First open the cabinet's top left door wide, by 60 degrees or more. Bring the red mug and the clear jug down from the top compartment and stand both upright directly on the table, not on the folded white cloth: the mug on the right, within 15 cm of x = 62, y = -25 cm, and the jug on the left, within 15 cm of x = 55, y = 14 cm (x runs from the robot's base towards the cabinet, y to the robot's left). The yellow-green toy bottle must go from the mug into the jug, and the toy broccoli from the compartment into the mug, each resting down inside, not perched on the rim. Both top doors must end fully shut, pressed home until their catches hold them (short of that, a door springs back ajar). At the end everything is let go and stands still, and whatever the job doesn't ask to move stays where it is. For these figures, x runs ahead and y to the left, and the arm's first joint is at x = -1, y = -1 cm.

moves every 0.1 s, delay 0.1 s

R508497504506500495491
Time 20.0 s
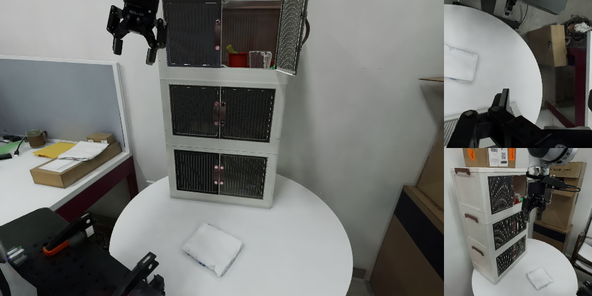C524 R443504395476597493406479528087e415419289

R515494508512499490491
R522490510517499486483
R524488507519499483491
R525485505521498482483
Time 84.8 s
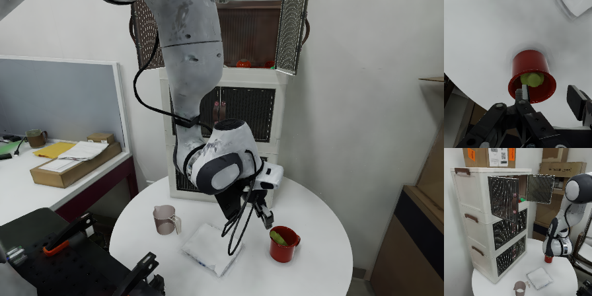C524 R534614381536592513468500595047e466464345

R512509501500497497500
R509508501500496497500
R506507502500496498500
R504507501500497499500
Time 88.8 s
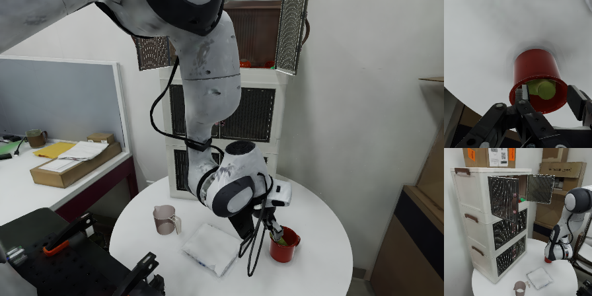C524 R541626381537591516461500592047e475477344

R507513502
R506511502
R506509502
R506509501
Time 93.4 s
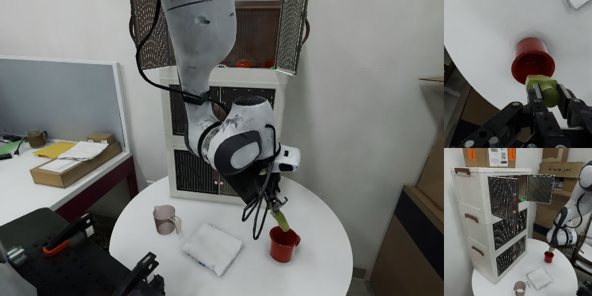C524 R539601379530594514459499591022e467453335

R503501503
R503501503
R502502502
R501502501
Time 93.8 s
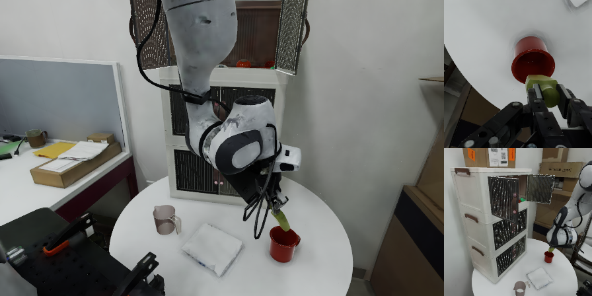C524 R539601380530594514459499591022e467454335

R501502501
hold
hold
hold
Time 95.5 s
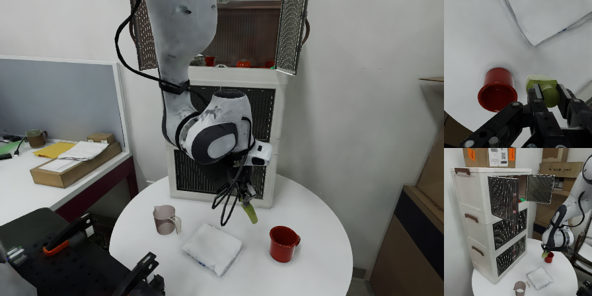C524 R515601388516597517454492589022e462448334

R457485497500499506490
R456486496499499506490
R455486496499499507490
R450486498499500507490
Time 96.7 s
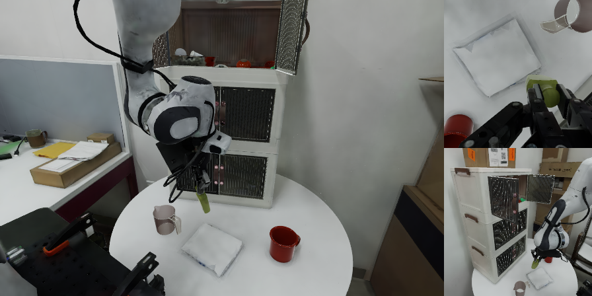C524 R479597396497599516451485586022e454440332

R459490502497500505490
R459491503496500505490
R459492504495500505490
R456493507494500505490
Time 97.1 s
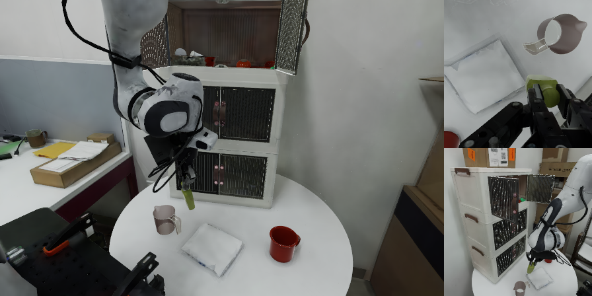C524 R467596400492599512451485586022e450439334

R464493507495500504490
R464494511495500504490
R464496512494501504490
R460498515493501505490
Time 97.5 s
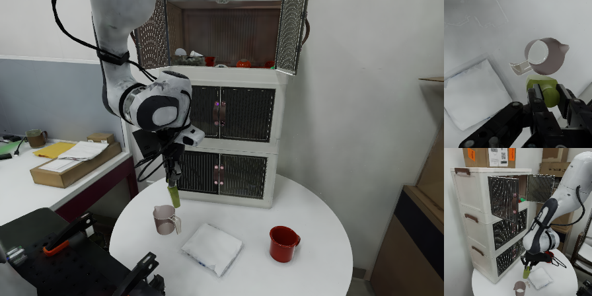C524 R455596404487599507450487586022e445439337

R469498512494501504490
R477514509495501503490
R485529506496501502490
R490534503497501502490
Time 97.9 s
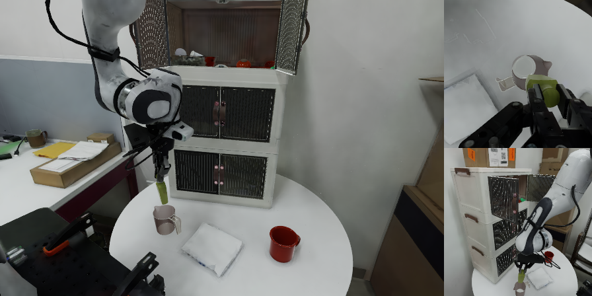C524 R447595408484599503450489586022e442440340

R495543502498501501490
R499547503
R502543504
R503541504
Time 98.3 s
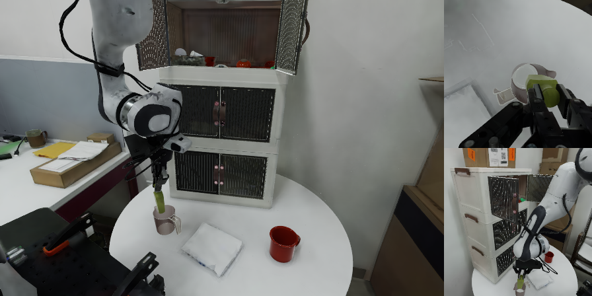C524 R444608408482598500451491586022e445448347

R503536504
R504532503
R504527503
R504520502
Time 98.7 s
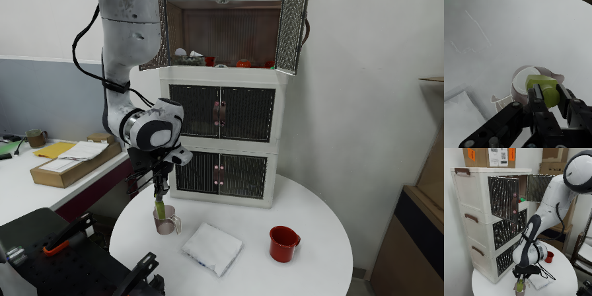C524 R444616409481598500452491587022e448454352

R504516502
R504514501
R504513500
R503513500
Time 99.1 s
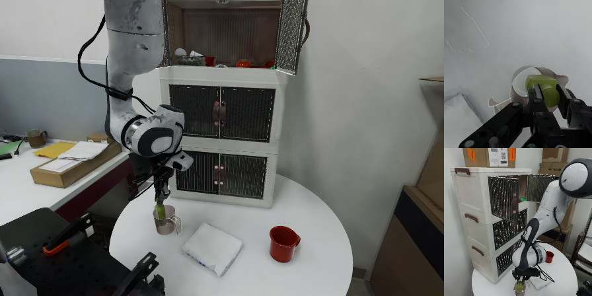C524 R444620409481598500452491587022e449459354

R503514499
R504514499
R504512499
R504509499
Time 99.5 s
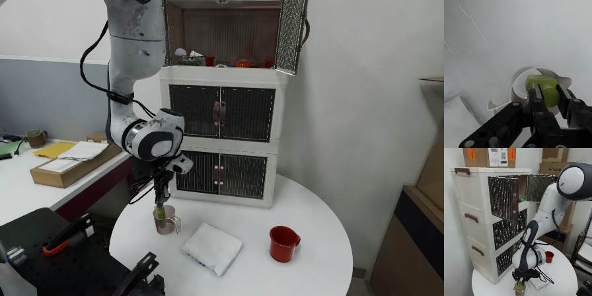C524 R444623409481598500452491587022e449461355

R504506499
R504504499
R504503499
R503502499
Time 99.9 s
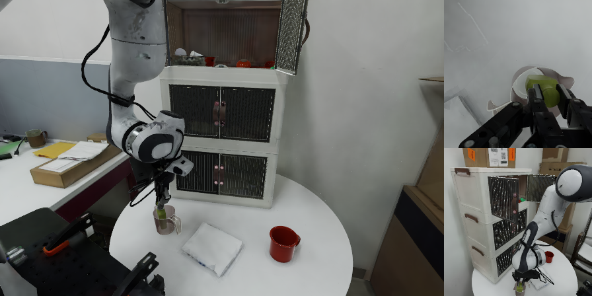C524 R445624409482598500451491587022e449462356

R501502499
hold
hold
hold
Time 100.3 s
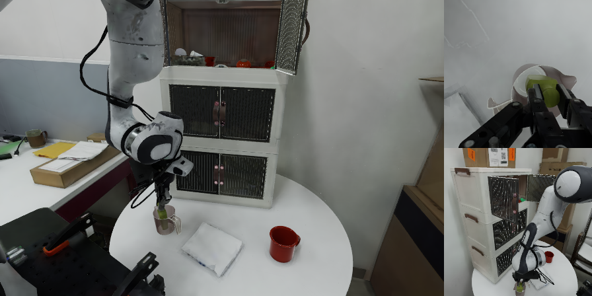C524 R445625409483599501450491586022e448462357

hold
hold
hold
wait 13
R500499499500500501522
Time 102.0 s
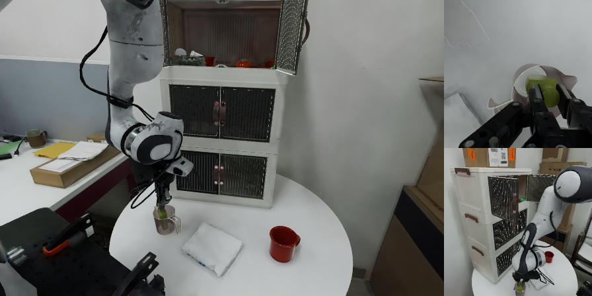C524 R445625409483599501450491586022e448462357

R500499499500500501522
R499499499500500501522
R499499500500500500515
R498499500500500500507
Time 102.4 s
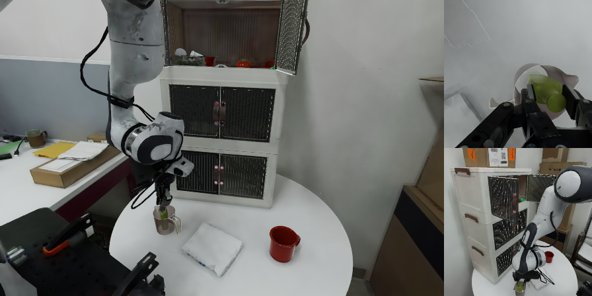C524 R446625409483599501451491587040e448462357

R498499501
R499499501
hold
hold
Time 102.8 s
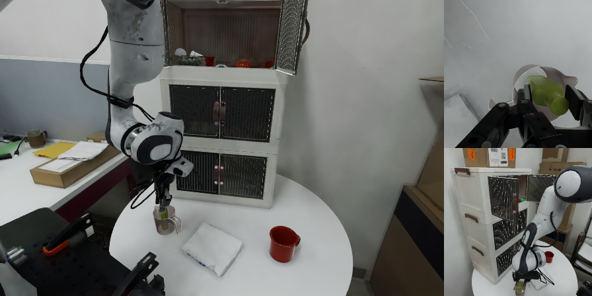C524 R445625409483598501451491586043e448461356

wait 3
R503482500
R505464500
R512447496501498498500
R518434491501495496500
R526428484503492493500
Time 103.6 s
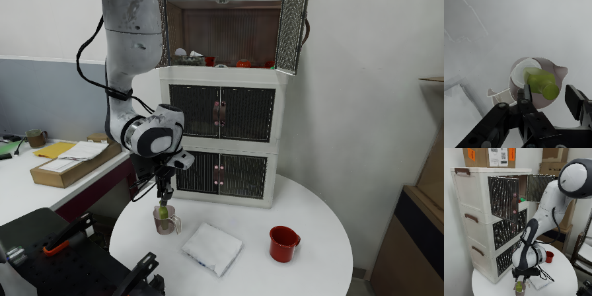C524 R448615411485599504449489586043e446454352

R533426478504488490500
R536426474504486489500
R537427472504485488500
R537428474505485487494
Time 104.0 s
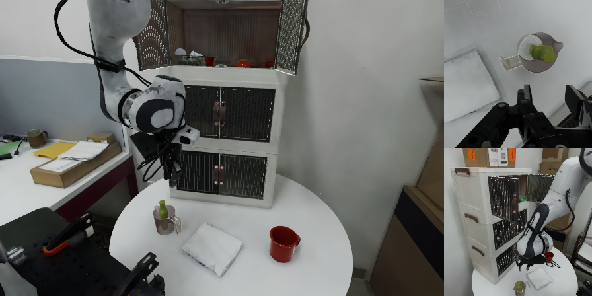C524 R457597409494599509441489580043e441441341

R537428476505485486494
R536428482505485485493
R536427487505486484500
R534428494505487483500
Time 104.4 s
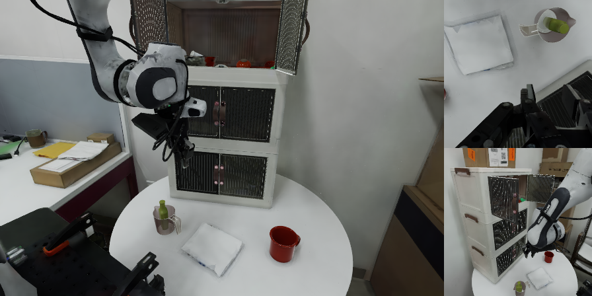C524 R471573406509598518428494569037e434428324

R533428499505487483500
R531430505505489482500
R531431509505490482500
R531432514505492481500
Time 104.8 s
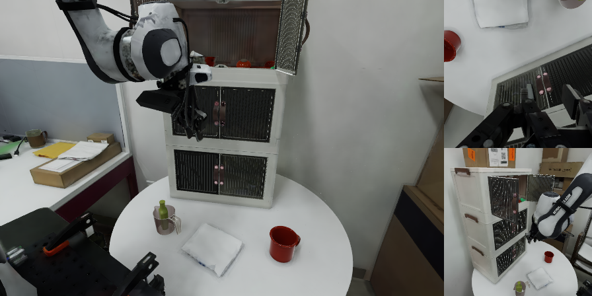C524 R481552408524593528419503559037e428422311

R532433518505493480500
R535433524505494479500
R539434528505495479500
R541435531504496478500
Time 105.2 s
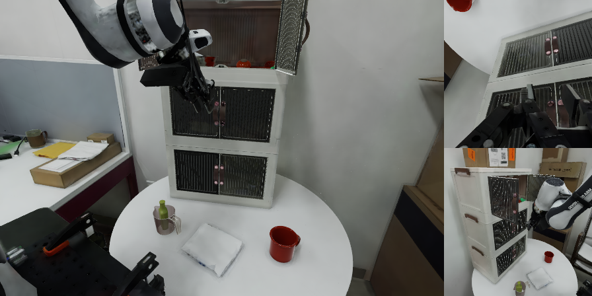C524 R489532414538584538416515552037e424420303

R540436534504496478500
R540436537505496478500
R540436538506496478500
R543438540506496477500
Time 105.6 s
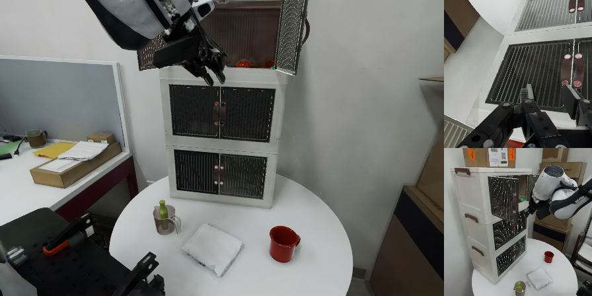C524 R498512424552572546417529548037e424420301

R545441542506497477500
R546456544505499480500
R547471545504500483500
R547483547503500485500
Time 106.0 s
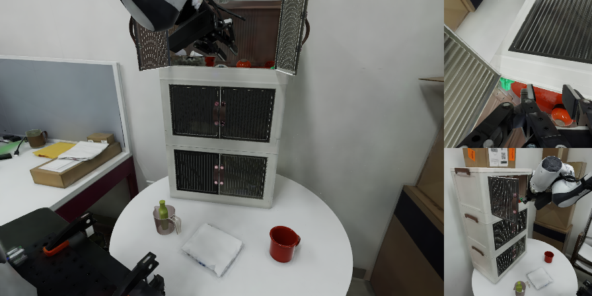C524 R508495432564556552423543548037e426421304

R538493539502501489500
R539500539502501490500
R541504540502502491500
R544505542503502490500
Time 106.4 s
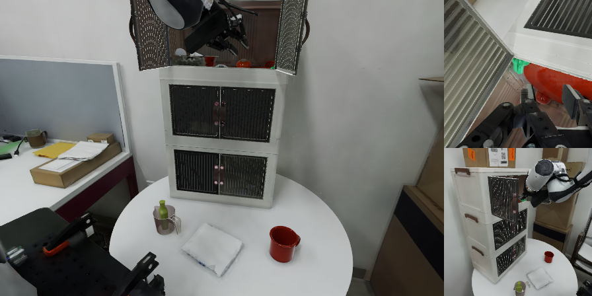C524 R515493440569550553427548549037e430422311

R538505538502502492500
R535506536502502492500
R532505533502502493500
R529504530502502493500
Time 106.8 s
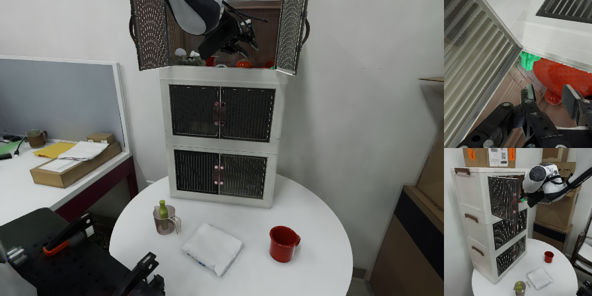C524 R525495448573544552432552551037e436426319

R526504527502501494500
R523504525502501494500
R520503522502501495500
R518503520501501495500
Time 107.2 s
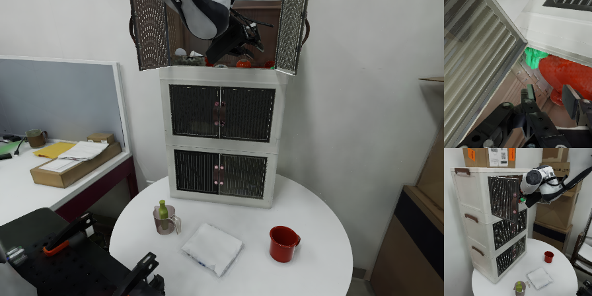C524 R529495451575542551434554553037e439429323

R516502519501500495500
R516502519501500495500
R516503518501500495500
R514503516501501496500
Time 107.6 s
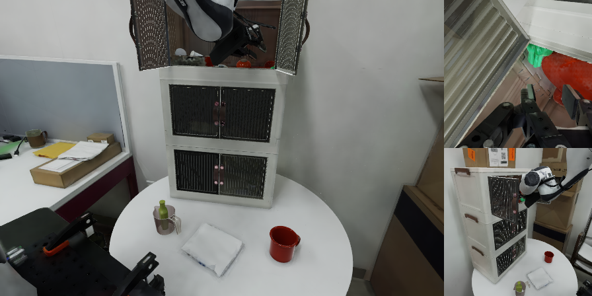C524 R531496454576540551436555553037e440430326

R512503514501500496500
R510503513501500497500
R509502511501500497500
R508502511501500497500
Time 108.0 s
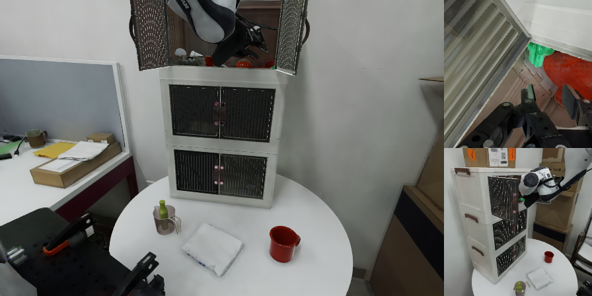C524 R533496455577539551436555554037e441431327

R508502510501500497500
R507502509
R505502507
R503501504
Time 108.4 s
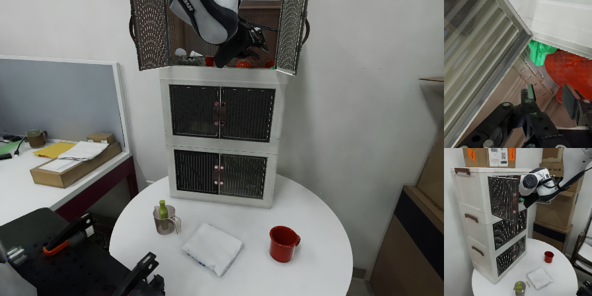C524 R534496457577537551437556554037e442432329

hold
hold
R499499498
R499499498
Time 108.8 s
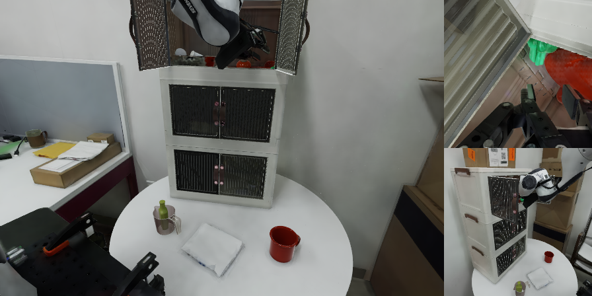C524 R535496458578536551438556554037e443433330

R499499498
R499499498
R499500498
R499500498
R499500498
R499500498
R499500498
R499500498
R499500498
R499500498
R499500498
R499500498
R499500498
R499500498
R499500498
R499500498
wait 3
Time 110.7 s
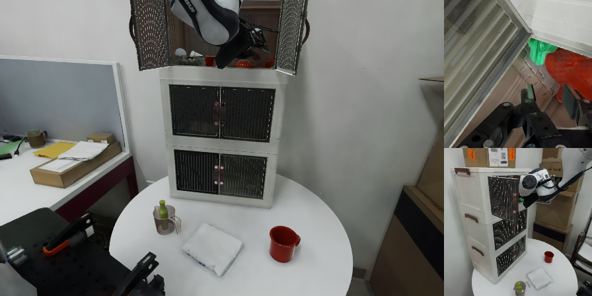C524 R535496458578536551438556554037e442433329

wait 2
R511507506498504498500
R520512512497507496500
R518513514497506497500
R521517520496507499500
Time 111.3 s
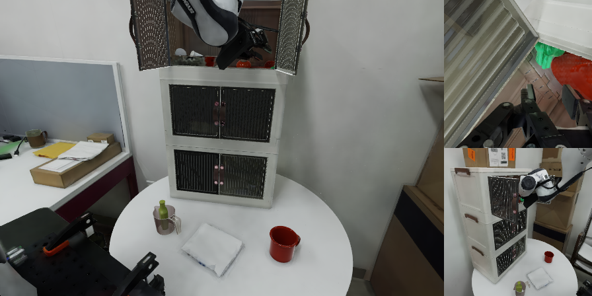C524 R538498457581535547442559556037e443434331

R523516522496507501500
R524515522497507502500
R523514521497507504500
R521513518498507506500
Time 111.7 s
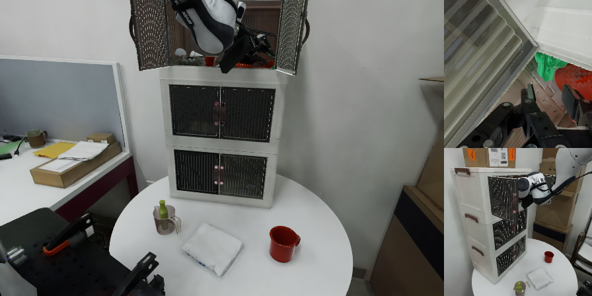C524 R542501458584537540445560559037e445437335

R519511517498507507500
R518509515499506508500
R516508514499504506500
R515509512498502506500
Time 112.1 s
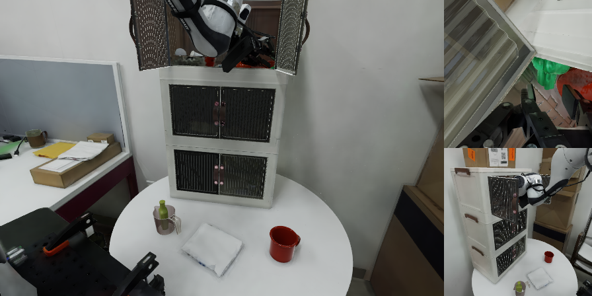C524 R545503460584544533446557562037e447440338

R515510510498501506500
R514511510498500506500
R512509510498500504500
R511507510
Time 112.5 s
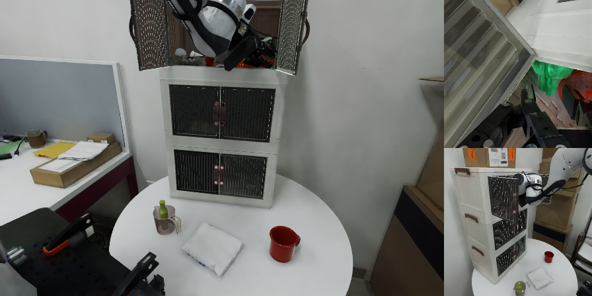C524 R547505460582548531444555562037e449442339

R510506509
R509505508
R509504508
R509504508
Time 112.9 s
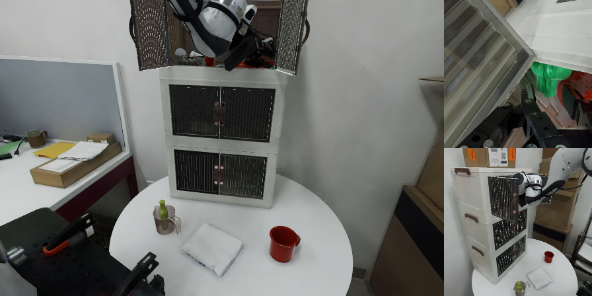C524 R547506461581549531443555562037e450443339

R508503507
R507502506
R505502503
R502502501
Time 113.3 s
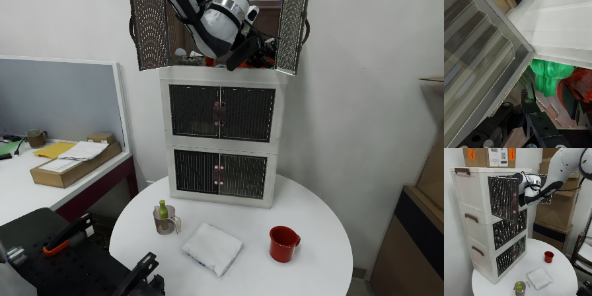C524 R549506463581550531443554562037e451444340

hold
R500501498
R499501498
R499501498
R502502499
R504503500
R504503500
R504503500
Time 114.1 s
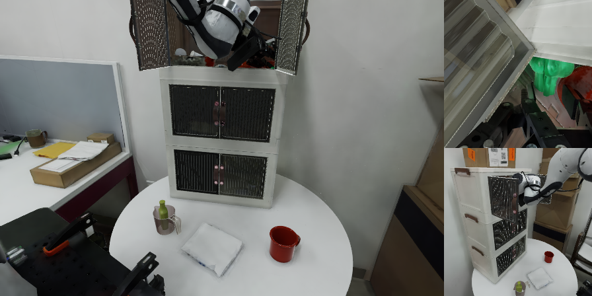C524 R550506463581550531443554562037e451445341

R504503500
R504503499
R503503499
R503503499
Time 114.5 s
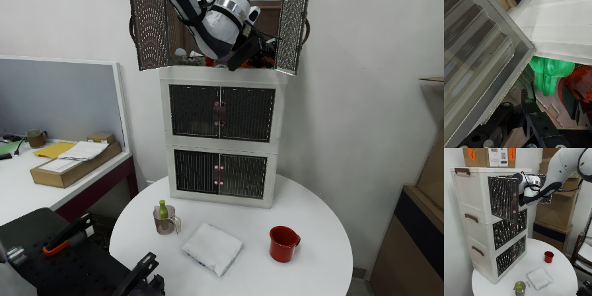C524 R550506464581550531443555562037e451446341

R503503499
R502502498
R502502498
R502502498
R502502498
R502502498500500500464
R502502498500500500464
R502502498500500500466
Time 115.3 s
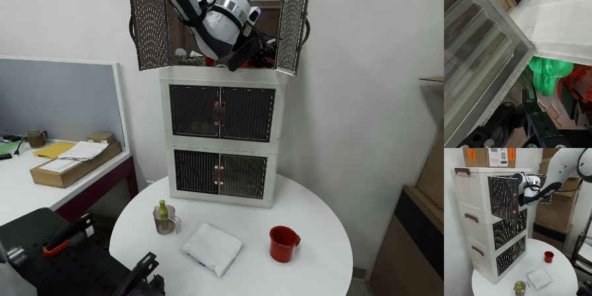C524 R551506464581550531443555562026e452446341

R501503498500500500474
R500503498500500500476
R500503498500500500476
R500503498500500500476
R500503498
R500503498
R500503498
R500503498
R500503498
R500503498
R500503498
R500503498
R500503498
R500503498
R500503498
R500503498
R500503498500500500514
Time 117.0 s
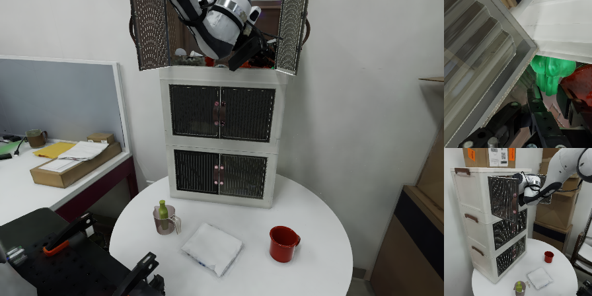C524 R551506464581550531443555562024e452446341

R500503498500500500508
R500503498500500500508
R501502498
R501501498
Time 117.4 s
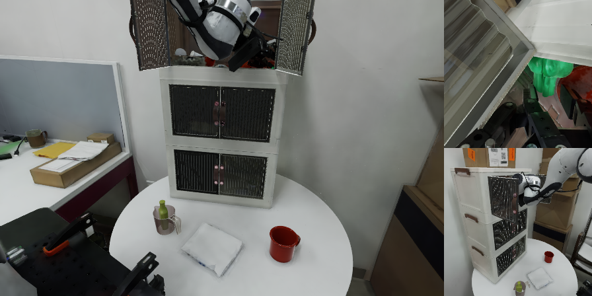C524 R551507464581550531443555561032e452446341

R500501498
R500501498
R500501498
R500501498
R500501498
R500501498
R501502497497501499500
R501502497494502497500
